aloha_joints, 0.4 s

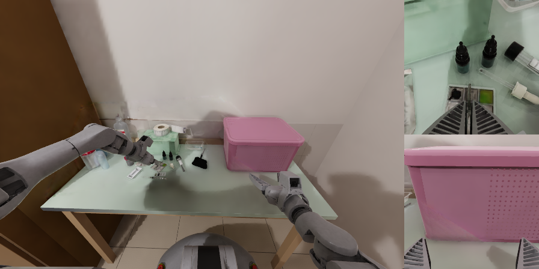R joints -114 0 5 -147 3 -34 3, 331 -256 118, 94 0 -34, 0 -100 0, 118. L joints 30 60 44 -92 -65 56 -3, 508 296 29, 53 -23 -82, -40 -92 0, 5. Base. Camera -119 25 597, 86 0 -50, 0 -100 0
[0.516, 1.050, 0.766, -1.601, -1.140, 0.982, -0.051, 0.04, -1.982, -0.006, 0.095, -2.573, 0.048, -0.592, 0.056, 0.99, 0.000, 0.000, 0.000]

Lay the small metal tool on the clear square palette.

[0.521, 1.044, 0.771, -1.592, -1.131, 0.970, -0.056, 0.00, -1.982, -0.006, 0.095, -2.573, 0.048, -0.592, 0.056, 0.99, 0.000, 0.000, 0.000]
